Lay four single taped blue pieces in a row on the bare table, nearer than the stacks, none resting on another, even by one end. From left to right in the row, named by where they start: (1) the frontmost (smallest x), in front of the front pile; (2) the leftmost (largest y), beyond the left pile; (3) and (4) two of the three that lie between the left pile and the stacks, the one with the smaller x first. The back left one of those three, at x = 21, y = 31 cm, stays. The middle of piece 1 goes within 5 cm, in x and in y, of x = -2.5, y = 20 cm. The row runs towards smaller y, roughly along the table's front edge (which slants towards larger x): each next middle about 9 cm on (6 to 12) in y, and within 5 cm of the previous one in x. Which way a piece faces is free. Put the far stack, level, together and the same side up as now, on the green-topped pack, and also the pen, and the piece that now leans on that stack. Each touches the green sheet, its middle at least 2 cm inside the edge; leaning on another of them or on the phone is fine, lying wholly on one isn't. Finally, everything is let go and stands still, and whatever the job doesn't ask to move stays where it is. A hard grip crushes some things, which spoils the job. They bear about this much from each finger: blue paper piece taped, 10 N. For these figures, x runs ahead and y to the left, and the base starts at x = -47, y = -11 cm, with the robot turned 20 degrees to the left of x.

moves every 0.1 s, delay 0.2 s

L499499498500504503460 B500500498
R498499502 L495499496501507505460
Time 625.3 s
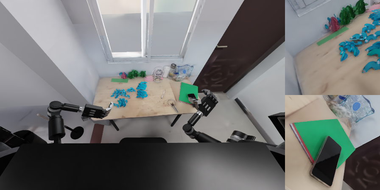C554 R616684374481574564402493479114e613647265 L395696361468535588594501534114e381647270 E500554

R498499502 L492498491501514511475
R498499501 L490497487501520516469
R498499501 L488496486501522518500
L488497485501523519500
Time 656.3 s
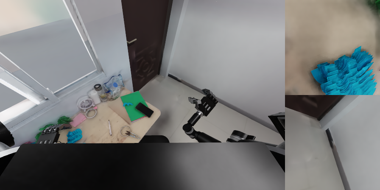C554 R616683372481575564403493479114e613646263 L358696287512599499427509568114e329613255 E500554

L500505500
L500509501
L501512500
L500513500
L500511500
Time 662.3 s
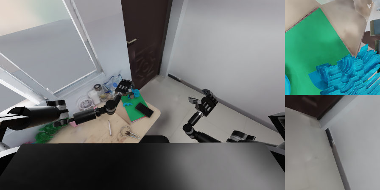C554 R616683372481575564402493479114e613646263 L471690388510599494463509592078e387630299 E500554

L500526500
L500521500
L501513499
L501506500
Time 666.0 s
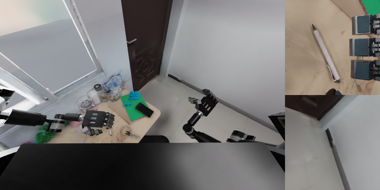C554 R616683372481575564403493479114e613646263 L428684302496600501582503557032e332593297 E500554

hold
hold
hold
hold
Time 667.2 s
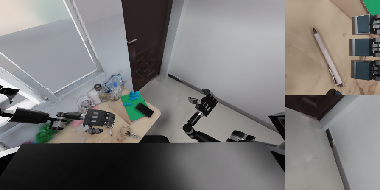C554 R616683372481575564403493479114e613646263 L428687306497600501584502554032e336595301 E500554

L507525524501507499500
L504523512500503499500
L503520501
L500515498e517509505
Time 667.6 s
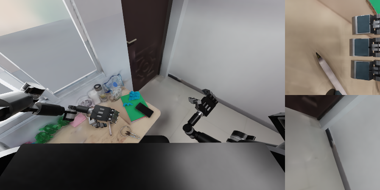C554 R616683372481575564402494479114e613646263 L430698318497600502589502545032e352604310 E500554

L500510499e515504507
L502507501499500500487
L504506501500500500487
L502505500
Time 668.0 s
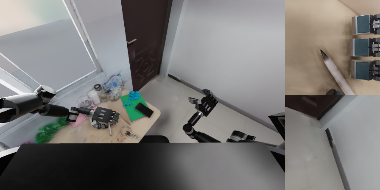C554 R616683372481575564402494479114e613646263 L430704318497600502590502545025e358609311 E500554

L501504500
L500503500e506501503
Le505499504
hold
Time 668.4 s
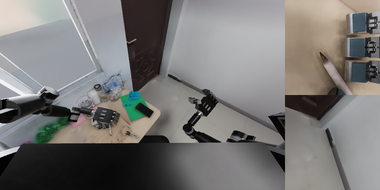C554 R616683372481575564402494479114e613646263 L431706318498600502589501545019e361610311 E500554

hold
hold
L499501500500500500493
L499502500500500500493
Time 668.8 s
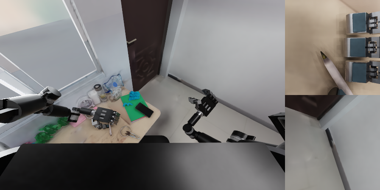C554 R616683372481575564402494479114e613646263 L431706318497600502589502545019e362610312 E500554

hold
hold
L500493500
L500486500
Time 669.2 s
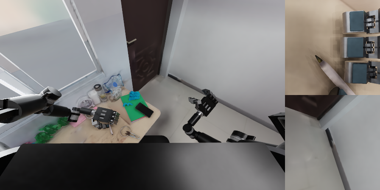C554 R616683372481575564402494479114e613646263 L431706318497600501589502545011e361609312 E500554

L499484501
L499484501
L499491501
L499498501e502496504
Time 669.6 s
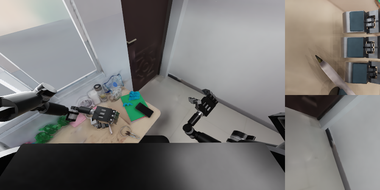C554 R616683372481575564402494479114e613646263 L431700318497600501589502545011e358605314 E500554

Le503499503
hold
hold
hold
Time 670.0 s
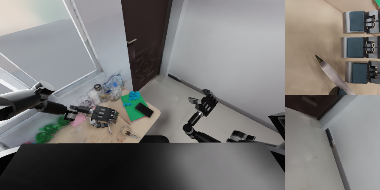C554 R616683372481575564402494479114e613646263 L430699318496600502589502545011e357603315 E500554

hold
hold
L504500502500498500500
L507500504500496500500
L515500508500491500500
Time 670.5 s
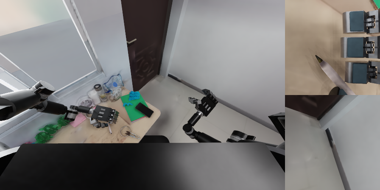C554 R616683372481575564402494479114e613646263 L431699318497600502589502545011e357603315 E500554

L522500513500486500500
L528499516499482500500
L532499518499480500500
L533499518499479500500
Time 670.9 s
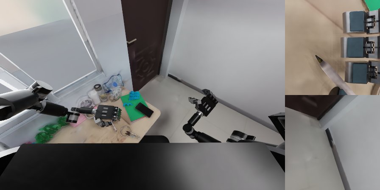C554 R616683372481575564402494479114e613646263 L439699323497600502581501559011e356603314 E500554

L534500518499479501500
L533500517499479501500
L533499516498478500500
L534500516497478499500
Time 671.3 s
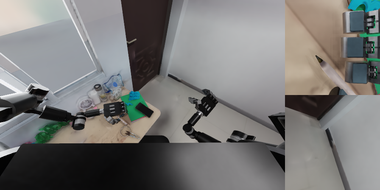C554 R616683372481575564402494479114e613646263 L456698333496600502555500584011e355609308 E500554

L534501515497479499500
L531500512498482499500
L527500510498485499500
L518500507498490499500
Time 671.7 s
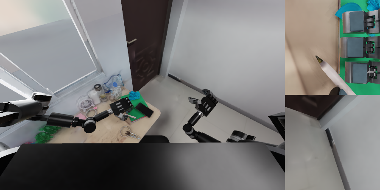C554 R616683372481575564403494479114e613646263 L469698341495600500527501596011e361618303 E500554

L512500503498494499500
L506501501499497500500
hold
hold
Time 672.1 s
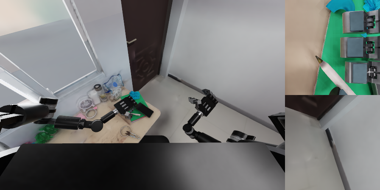C554 R616683372481575564403494479114e613646263 L475698343496600498516502599011e366623301 E500554

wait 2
L499504500
L500507500
L500510500
L500511500
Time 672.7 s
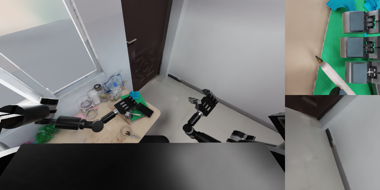C554 R616683372481575564403494479114e613646263 L475698343496600498516502599011e367624300 E500554

L500509499
L501506499
L501501501500500500513
L501497502500500500513
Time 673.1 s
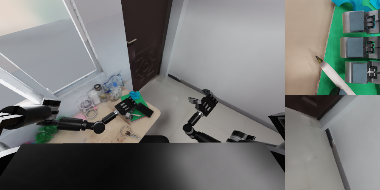C554 R616683372481575564403494479114e613646263 L475702343496600498516502599011e369625300 E500554

L500497501
L500497499
L500499498
hold
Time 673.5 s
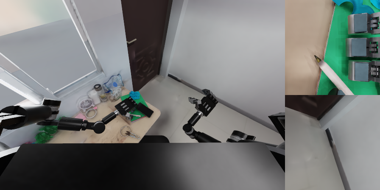C554 R616683372481575564403494479114e613646263 L475702343496600498516503599023e369625300 E500554

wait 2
L500495500
L500489500
L499478501
L499468502500499499500
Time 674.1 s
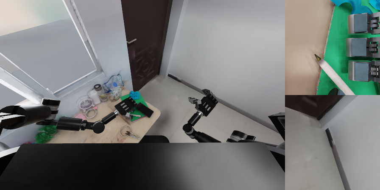C554 R616683372481575564403494479114e613646263 L475700343496600498516503599023e367624300 E500554

L494469512500491497508
L489473521499485496508
L485478531499478494500
L482483539499472493500
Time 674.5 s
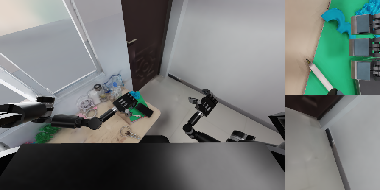C554 R616683372481575564403494479114e613646263 L473686347500600498505502600031e365622302 E500554

L483485536499474494500
L486487530499478494500e516514490
L491491521500485496500e512512491
L494496511500491498500
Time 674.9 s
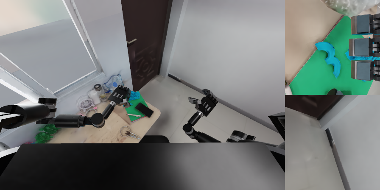C554 R616683372481575564402494479114e613646263 L465679364509600500467503594030e369625300 E500554

L498499505499496498500
hold
hold
hold
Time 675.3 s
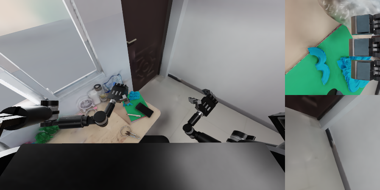C554 R616683372481575564403494479114e613646263 L464677367512599500460505591030e372627298 E500554

hold
L499506495499500498536
L498511491497500496536
L498519490496500496509
L498526491497499496500
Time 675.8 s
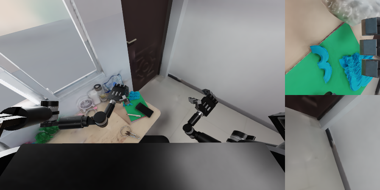C554 R616683372481575564403494479114e613646263 L463680365516599498460508591067e372628297 E500554

L498527494
L499524498
L496515501
L492506503
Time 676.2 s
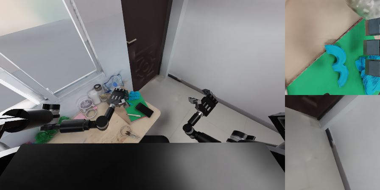C554 R616683372481575564403494479114e613646263 L462691363519598495459512590066e372630294 E500554

L489502504
L489501504
L491500503
L492500502
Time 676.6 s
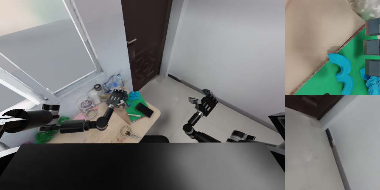C554 R616683372481575564403494479114e613646263 L458693364518598495459512590066e371630293 E500554

L496500501
hold
hold
hold
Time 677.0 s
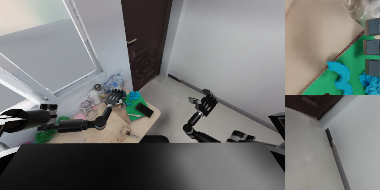C554 R616683372481575564403494479114e613646263 L456693365518598495459512590066e369629294 E500554

L498502501
L496502502
L494503502
L492504503
L493504502
L495503502
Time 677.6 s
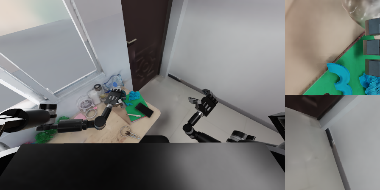C554 R616683372481575564403494479114e613646263 L454693366519598495459512590066e368629294 E500554

L497501501
hold
hold
hold
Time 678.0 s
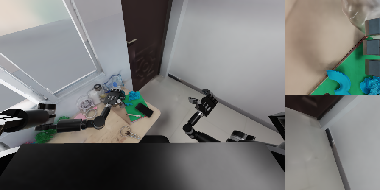C554 R616683372481575564403494479114e613646263 L453694366519598495459512590066e367628294 E500554

hold
L499501500
L499502500
L498502501
L498501501
L498501500
L498502500
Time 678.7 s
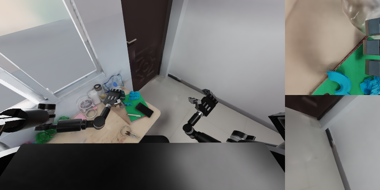C554 R616683372481575564403494479114e613646263 L452694366519598495459512590066e367628294 E500554

L498502501
L498502501
L498501501
L498501501
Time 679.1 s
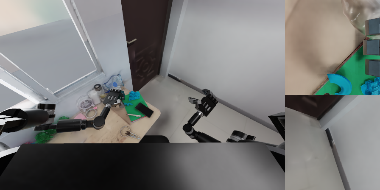C554 R616683372481575564403494479114e613646263 L452695367519598495459512590066e367628294 E500554

L498502501
L498502501
L498502500
L498502500
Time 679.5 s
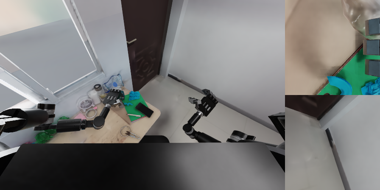C554 R616683372481575564403494479114e613646263 L451695367519598495459512590066e366628294 E500554

L498502501
L498501501
hold
hold
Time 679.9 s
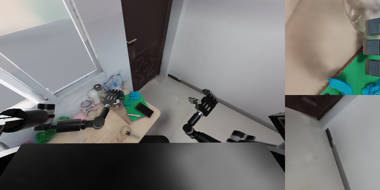C554 R616683372481575564403494479114e613646263 L450696367519598495459512590066e366628293 E500554

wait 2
L498500501
L496500502
L493501503
L492501503
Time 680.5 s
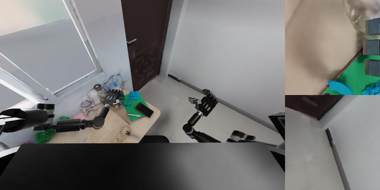C554 R616683372481575564403494479114e613646263 L449696367519598495459512590066e365628294 E500554

L493500503
L494500502
L497500501
hold
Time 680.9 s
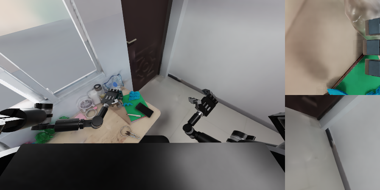C554 R616683372481575564403494479114e613646263 L446696368519598495459512590066e364627294 E500554

hold
hold
L502494499
L503488499
L506480495
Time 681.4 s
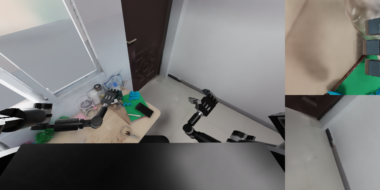C554 R616683372481575564403494479114e613646263 L446696368519598495459512590066e363626294 E500554

L508474490
L510472476
L511472464
L499480458499501501476
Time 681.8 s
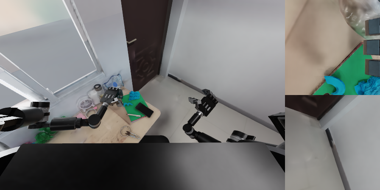C554 R616683372481575564402494479114e613646263 L450685363519598496459512591066e359625294 E500554

L485489455498502502476
L471497449498503505500
L461502445498504506500
L459502443497504506500
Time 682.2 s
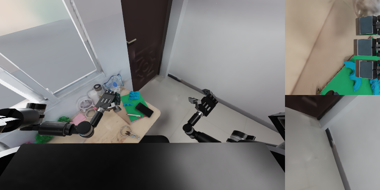C554 R616683372481575564403494479114e613646263 L444679343515599493462512591041e352622290 E500554

L459502443498503507500
L460502442498503506500
L459502442497504506500
L459502441497504506500
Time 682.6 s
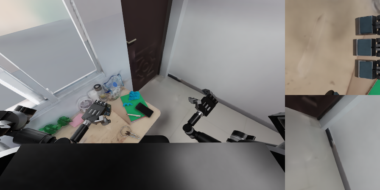C554 R616683372481575564403494479114e613646263 L427680318505599489466512593041e340616283 E500554

L460501442498504506500
L460501442498504506500
L460501442498504506500
L460501442498504506500
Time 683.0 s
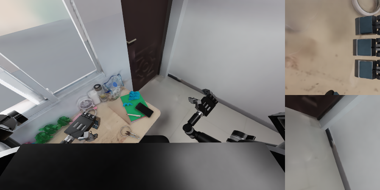C554 R616683372481575564403494479114e613646263 L410680292495599485470513595041e331610275 E500554

L460501442498504506500
L460502441497503506500
L461501441497503506500
L461501441497504506500e493496470
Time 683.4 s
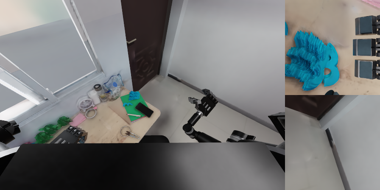C554 R616683372481575564403493479114e613646263 L392681267485597483474513596041e327608266 E500554

L461501443498504506500e494495468
L467501451498503505500
L474500460498502504500
L483500474499502503500
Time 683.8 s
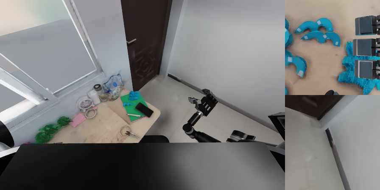C554 R616683372481575564403493478114e613646263 L378681246477595481478514596041e326607256 E500554

L490500484
L496500493
hold
hold
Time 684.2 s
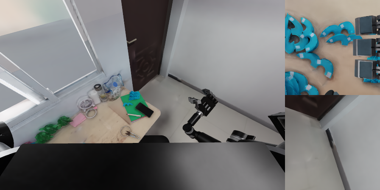C554 R616683372481575564403493478114e613646263 L371681236473594480480515597041e326608250 E500554

hold
L495503500499500503494
L490505499498501506494
L479512498496502512500
L469517497494503517500
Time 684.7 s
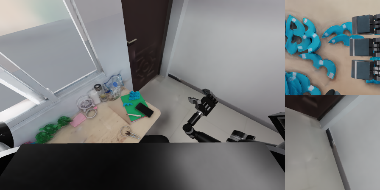C554 R616683372481575564403493478114e613646263 L369682235469593479480515597035e326607251 E500554

L468520497493503517500
L470521497494503517500
L482518498497502510500
L494514499499500503500
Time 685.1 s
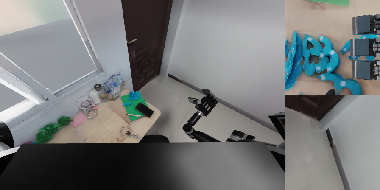C554 R616683372481575564403493478114e613646263 L356690234445579473480519596035e325606254 E500554

L498507500
hold
hold
hold
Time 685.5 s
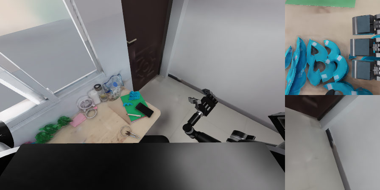C554 R616683372481575564403493478114e613646263 L354694234443577472479519596035e325607254 E500554

L500505501
L500509501
L500512500
L500514500
L500511500
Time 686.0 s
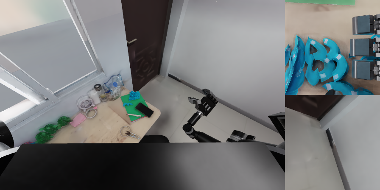C554 R616683372481575564403493478114e613646263 L354697234443577472479519596035e326607254 E500554

L500508500
L501507502500500500491
L502507505500500500491
L502507506500500500491
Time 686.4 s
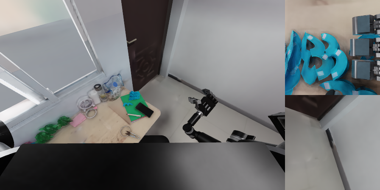C554 R616683372481575564403493478114e613646263 L355701234443577472479519596029e327609253 E500554

L502508506500500500489
L507505504500503500500
L513501502500506500500
L524500501500511499500
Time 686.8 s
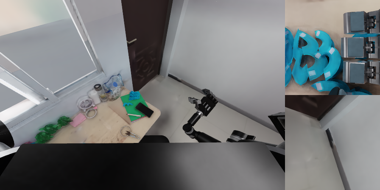C554 R616683372481575564403493478114e613646263 L356704236443577473481519596014e327610254 E500554

L533500500500515499500
L535500498499518499500
L535500495499520498500
L535501493499521498500
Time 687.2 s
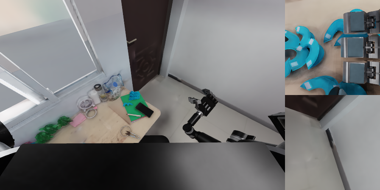C554 R616683372481575564403493478114e613646263 L368704236438577486502520598013e328611257 E500554

L535501492499522498500
L535500492499523497500
L534500492499522497500
L534501496497520496500
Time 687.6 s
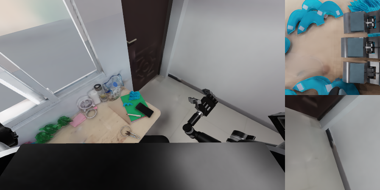C554 R616683372481575564403493479114e613646263 L384704232439579506535521591013e329611262 E500554

L535501500496518495500
L534501508495514495500e499492520
L534501511494511494500e499491520
L532501513495508494500
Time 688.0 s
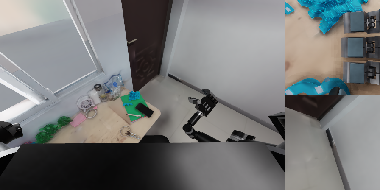C554 R616683372481575564403493479114e613646263 L399704232448584516560523577013e330610270 E500554

L532502515496505495500
L532501516497502496500
L532500516498499496500
L532501516498497497500
